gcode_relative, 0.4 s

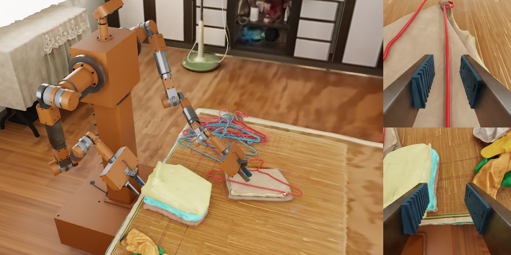R 294 -347 222, 57 11 -81, -6 -98 -17, 41. L 674 29 84, 71 -2 -70, -3 -100 0, 28. Camera 915 -1411 1350, -28 78 -56, 94 34 0

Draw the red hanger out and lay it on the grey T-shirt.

T1 G91 G1 X0.0 Y0.0 Z0.0 A0.0 B0.0 C0.0 S41.8
T2 G91 G1 X-33.5 Y-0.2 Z73.1 A-0.2 B-0.1 C-0.1 S28.3
